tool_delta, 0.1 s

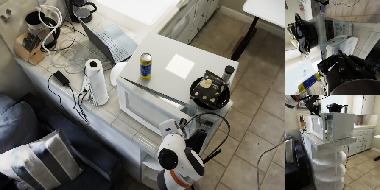R 181 1042 494, 28 69 67, -31 73 -61, 0. Camera 1322, 0 84 54, 100 0 0

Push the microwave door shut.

R504475524504500495500
